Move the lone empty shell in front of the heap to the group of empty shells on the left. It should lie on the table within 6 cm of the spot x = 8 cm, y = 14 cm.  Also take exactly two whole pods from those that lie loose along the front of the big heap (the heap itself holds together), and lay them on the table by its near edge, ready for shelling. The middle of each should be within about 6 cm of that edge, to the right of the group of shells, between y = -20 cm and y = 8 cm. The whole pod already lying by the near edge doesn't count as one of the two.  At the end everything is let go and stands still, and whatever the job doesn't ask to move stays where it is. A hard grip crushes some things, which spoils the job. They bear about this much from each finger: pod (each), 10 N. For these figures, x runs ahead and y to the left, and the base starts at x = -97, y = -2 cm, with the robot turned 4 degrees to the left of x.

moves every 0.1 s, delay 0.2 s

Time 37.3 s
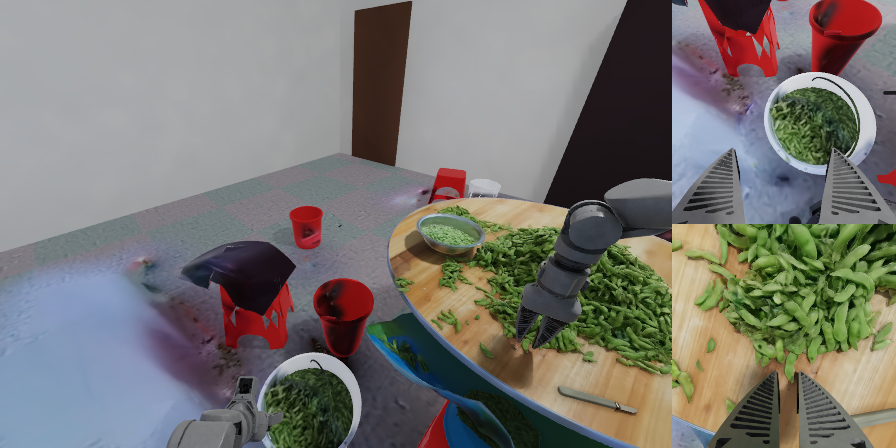C530 R617651362499600500585501447024e624534289 L443714349496586550600504501119e437610230 E500530

R502503501
R502503501
R502503502
R502503502
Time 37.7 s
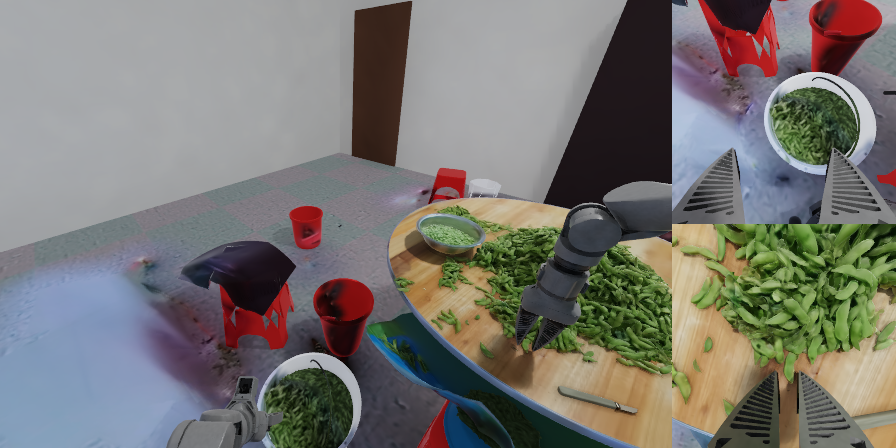C530 R617652361499600500585501448024e624534289 L443714349496586550600504501119e437610230 E500530

R502503502
R502503502
R503503502
R503503502
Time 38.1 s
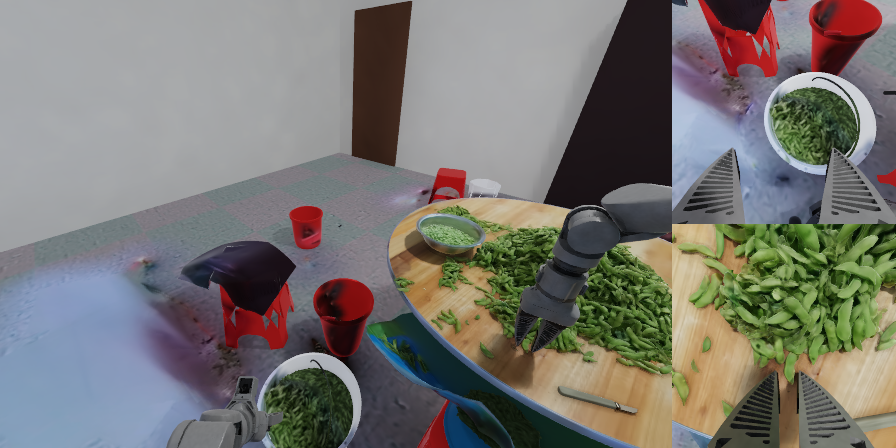C530 R617653361499600500585501448024e624535289 L443714349496586550600504501119e437610230 E500530

R502503502
R502503502
R503503502
R503502502
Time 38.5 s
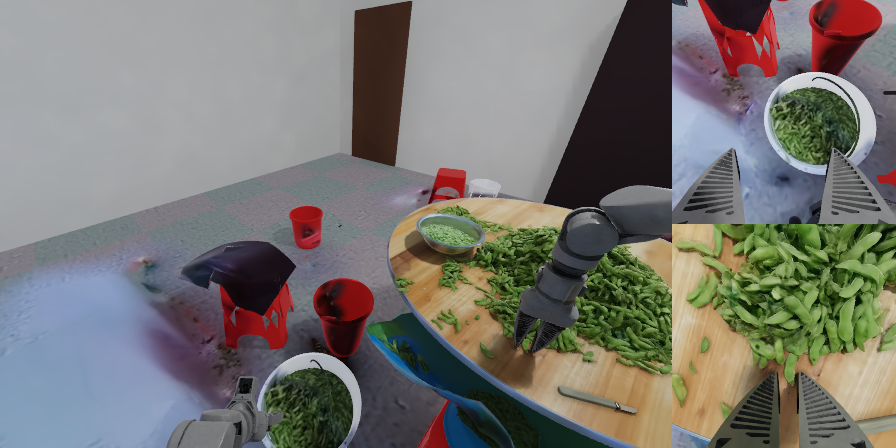C530 R617654361499600500585501448024e624535289 L443714349496586550600504501119e437610230 E500530

R502501502
R502500502
R502500502
hold
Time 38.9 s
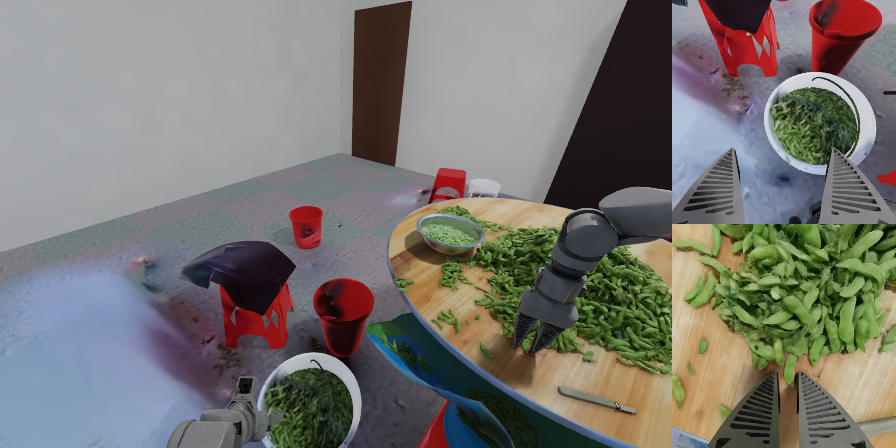C530 R618655361499600500585501447024e624535289 L443714349496586550600504501119e437610230 E500530

hold
hold
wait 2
R500500500500500500489
R500500500500500500489
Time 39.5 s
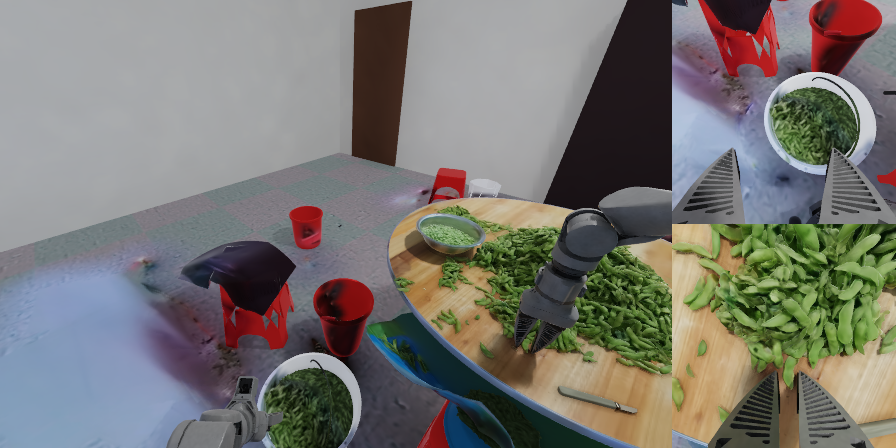C530 R618655362499600500585501447024e624535289 L443714349496586550600504501119e437610230 E500530

hold
hold
hold
hold
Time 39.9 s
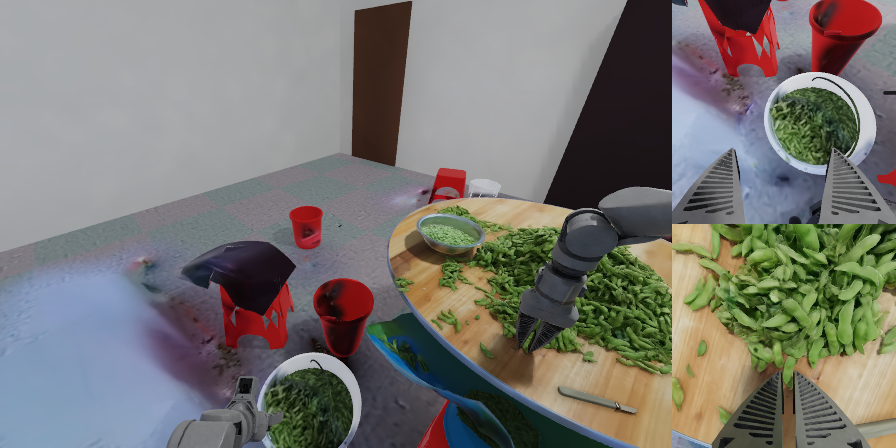C530 R618655362499600500585501447014e624535289 L443714349496586550600504501119e437610230 E500530

R499496499
R498492497
R499488498
R499485499
R498485498
R498489497
